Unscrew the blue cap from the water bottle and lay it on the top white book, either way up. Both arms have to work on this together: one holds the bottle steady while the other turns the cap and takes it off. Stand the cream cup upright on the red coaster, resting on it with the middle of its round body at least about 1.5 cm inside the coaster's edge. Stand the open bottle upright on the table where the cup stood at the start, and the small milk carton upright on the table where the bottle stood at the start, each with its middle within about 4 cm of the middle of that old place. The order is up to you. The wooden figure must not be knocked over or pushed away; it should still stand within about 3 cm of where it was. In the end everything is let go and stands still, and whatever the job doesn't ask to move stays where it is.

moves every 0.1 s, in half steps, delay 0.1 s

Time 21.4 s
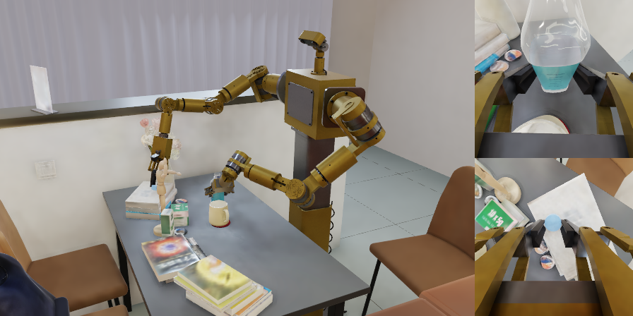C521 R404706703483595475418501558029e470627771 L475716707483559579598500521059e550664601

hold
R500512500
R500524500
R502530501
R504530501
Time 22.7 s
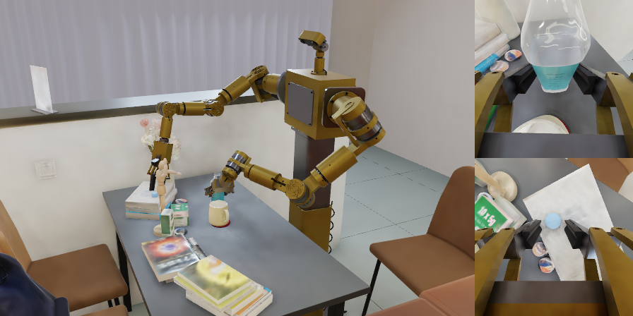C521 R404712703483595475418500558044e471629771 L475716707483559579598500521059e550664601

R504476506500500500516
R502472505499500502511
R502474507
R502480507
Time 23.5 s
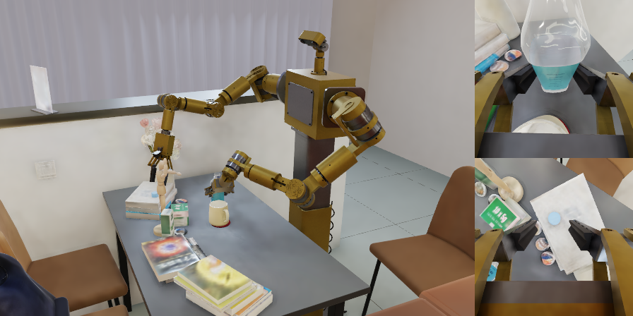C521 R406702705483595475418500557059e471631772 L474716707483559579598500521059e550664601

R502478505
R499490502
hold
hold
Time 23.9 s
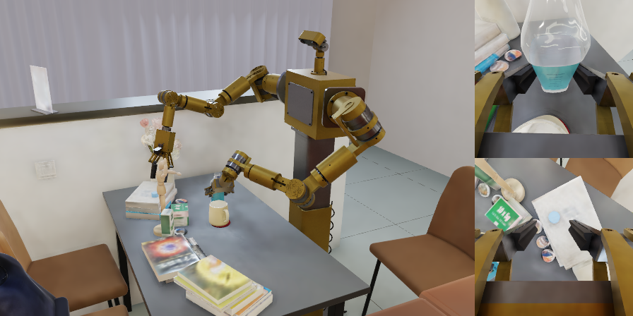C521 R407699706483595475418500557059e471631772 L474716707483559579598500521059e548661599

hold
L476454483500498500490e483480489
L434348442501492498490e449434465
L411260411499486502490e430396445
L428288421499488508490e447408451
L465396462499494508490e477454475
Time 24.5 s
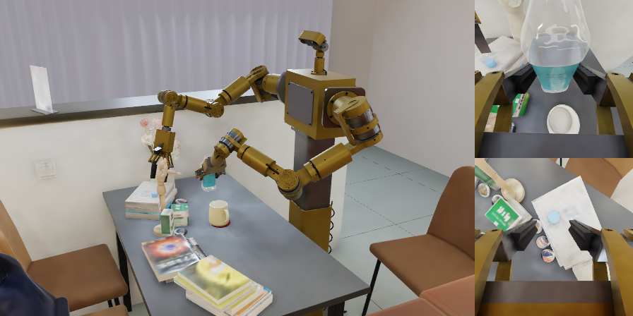C521 R407699706483595475418500557059e471631772 L463685695478560577596499527059e542652594

L491476490
hold
hold
hold
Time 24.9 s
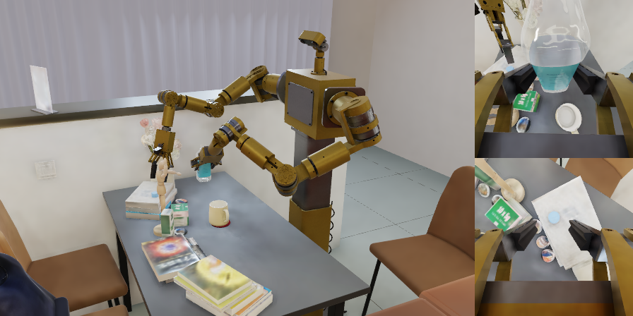C521 R407699706483595475418500557059e471631772 L460677692476559577596501529059e540647591

L493514483501496498490e508508490
L479550435501480496490e536532460
L471596373500462494490e576558423
L486634319496450492490e616570395
L515646291494448494490e649562379
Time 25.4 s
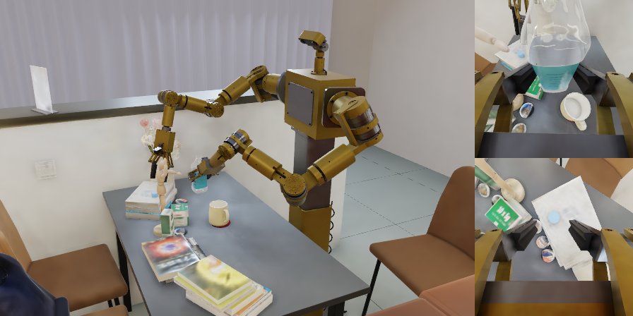C521 R407699706483595475418500557059e471631772 L455689675463559572588499547059e550653581

L557638289493454495490e669540378
L587616310491462497490e672512387
L601586349491472497490e653486404
L594556398492484497490e619472428
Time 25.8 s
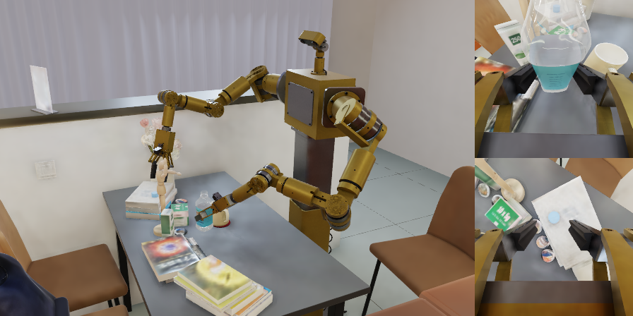C521 R407699706483595475418500557059e471631772 L468713634442562553567500574059e581660558

L566532441494492498490e572476458
L530516475e531490484
L508506494
hold
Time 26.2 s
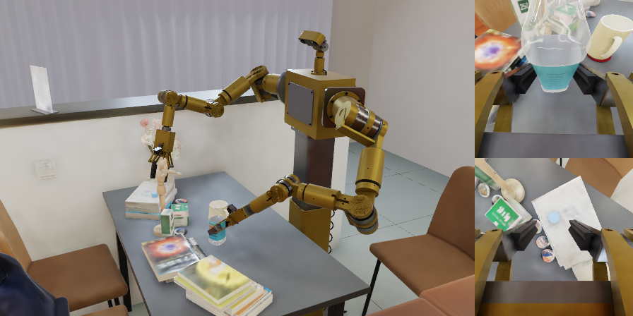C521 R407699706483595475418500557059e471631772 L476717626441564549565501576059e594657551

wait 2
L500512500
L500522500
L503526499
L502524501503500499490
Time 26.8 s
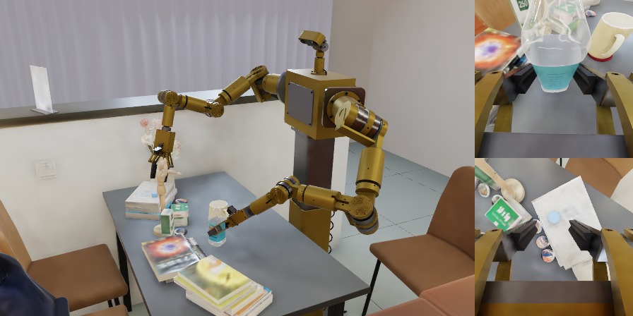C521 R407699706483595475418500557059e471631772 L476719626441564549565501576059e594658551

L502520501
L500510500501500498532
L500504500500500500532
L498500499500500500529
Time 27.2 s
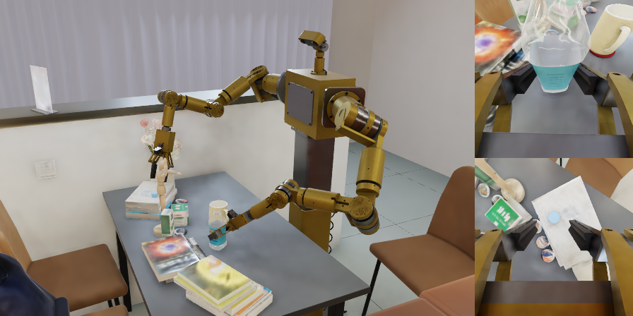C521 R407699706483595475418500557059e471631772 L476723626441564550565500576070e594658552

L502502501500500500511
hold
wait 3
L506490494
L510482489
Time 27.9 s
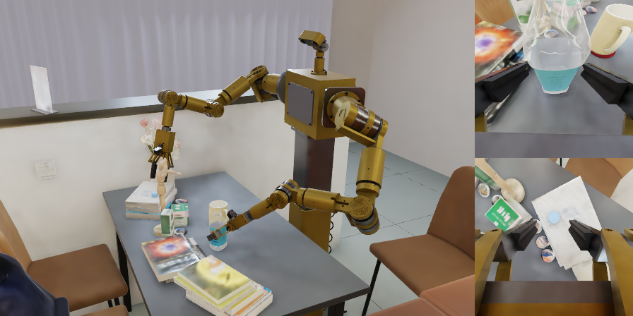C521 R407699706483595475418500557059e471631772 L476722626441564550565500576090e595658551

L514478486
L514478486
L514478486
L514480486
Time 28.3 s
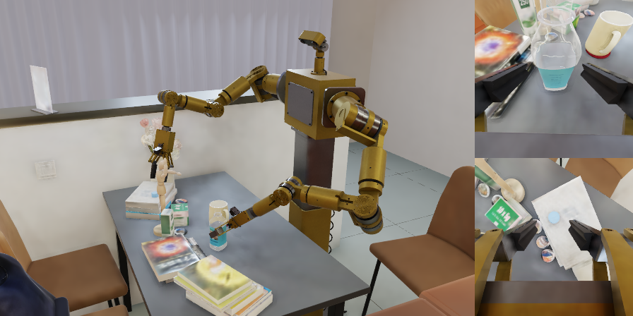C521 R407699706483595475418500557059e471631772 L479718624441563550565500576090e597656549

L508490490
L503498497
hold
hold
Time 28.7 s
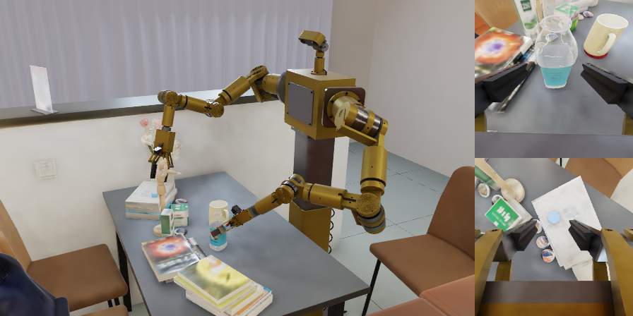C521 R407699706483595475418500557059e471631772 L480716623441564550565500576090e598654548

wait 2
L493470508e490496499
L483406524502498501500e469484493
L477354530501496503500e455474490
L481376517498496506500e460476492
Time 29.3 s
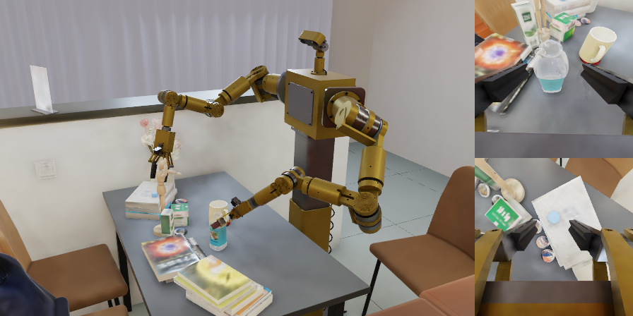C521 R407699706483595475418500557059e471631772 L480706626442565550563498577090e595653547

L487436506498500506500e482488496
L496484501
L498496499
hold
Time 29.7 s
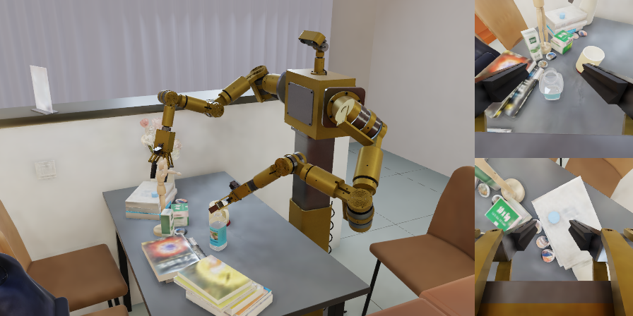C521 R407699706483595475418500557059e471631772 L478694627440564549563500578090e590650547

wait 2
L483502500501496503500e495510507
L446508498502490505500e478528526
L406516500504482506500e455550550
L378524509506476506500e440564574
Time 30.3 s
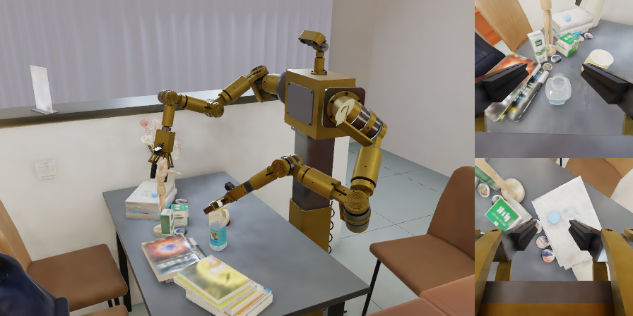C521 R407699706483595475418500557059e471631772 L470695626436562545558501581090e588654550

L372532524506476508500e433568593
L384538539506478506500e435562604
L405538551505482504500e442550602
L431530552504488501500e454536588
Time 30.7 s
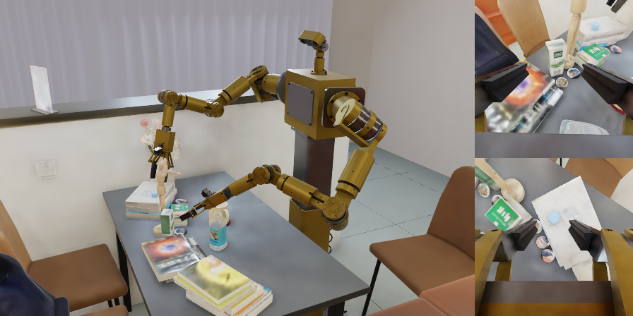C521 R407699706483595475418500557059e471631772 L445702628425557534542501591090e576666567

L460518541502494501500e471520558
L484504522e487508523
L497498508
hold
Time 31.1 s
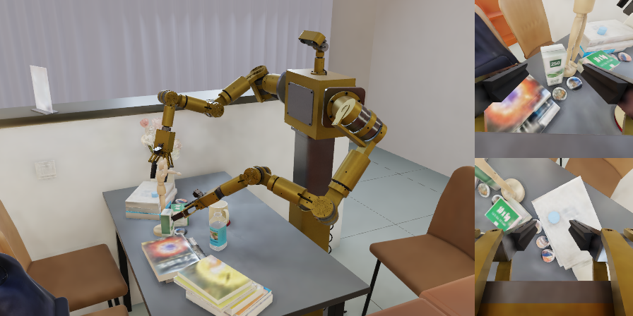C521 R407699706483595475418500557059e471631772 L437705635424556532539500592090e570670578

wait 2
L490508503
L481514506
L476514508
L476514508
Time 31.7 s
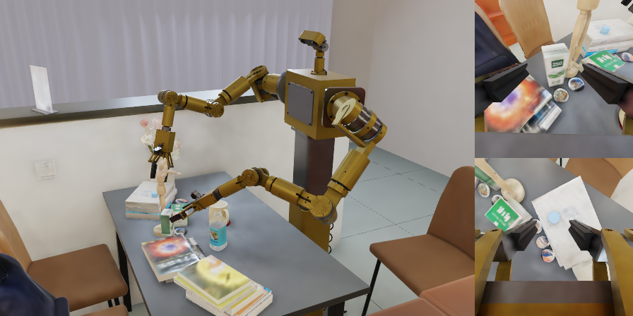C521 R407699706483595475418500557059e471631772 L435707634423556531538501592090e569670579

L478512507
L480512510
L480514510
L480514510
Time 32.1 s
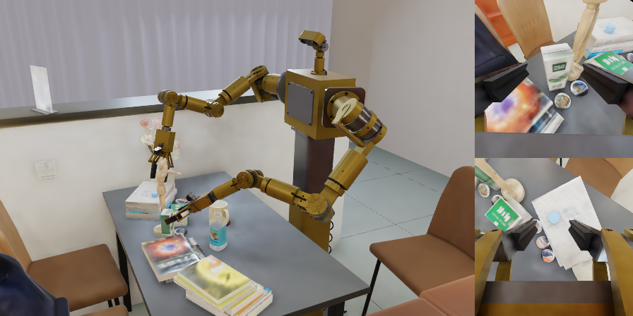C521 R407699706483595475418500557059e471631772 L430710636423556531538501593090e565669582

L481512510
L484510509
L485510507
L485510505
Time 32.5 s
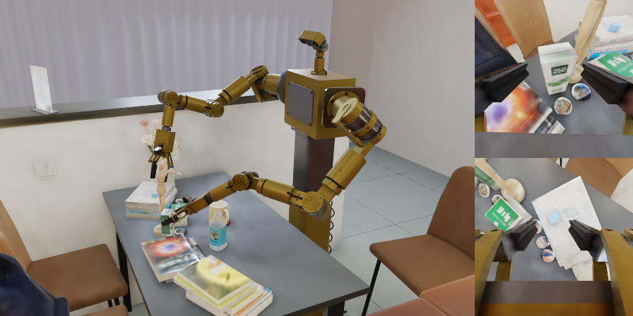C521 R407699706483595475418500557059e471631772 L426712637423556531538501593090e563669584

L487508506
L489506507
L494502504500498500460
L499500502500498500460
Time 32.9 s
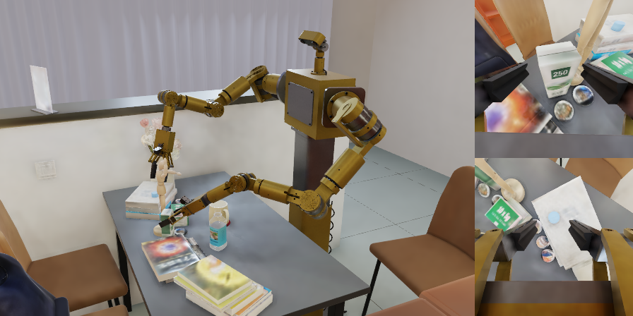C521 R407699706483595475418500557059e471631772 L424714639423556531538501593085e561668586

L501500503500500500460
L500500500500500500460
L500500500500500500460
L500500500500500500460
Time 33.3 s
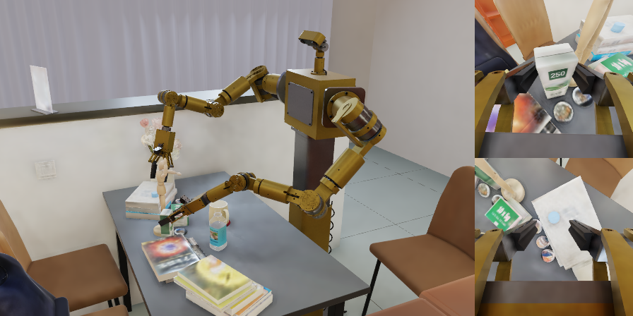C521 R407699706483595475418500557059e471631772 L424713639423556531537501593057e561668587

L500500500500500500460
L500488500
L500476500
L498470499
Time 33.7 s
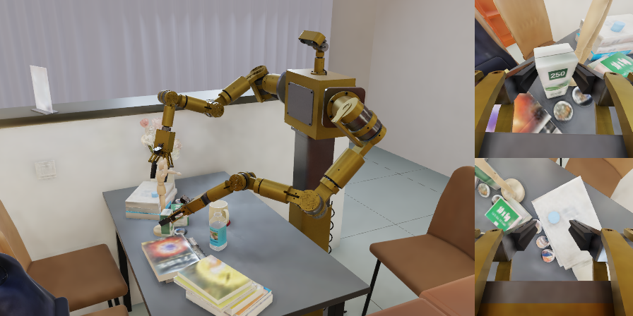C521 R407699706483595475418500557059e471631772 L424713639424557530537501593057e561668587

L498468499
L498478499
L498490499
hold
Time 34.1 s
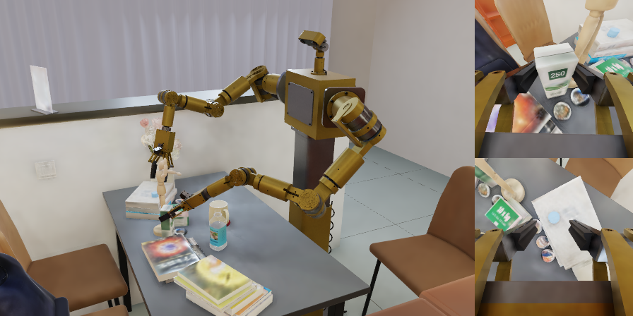C521 R407699706483595475418500557059e471631772 L424709639423557530537501593057e560667586

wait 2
L507486511502504501490e501498498
L524456539503510499490e499498497
L549422564503516499490e496496499
L570398583502524501490e494496498
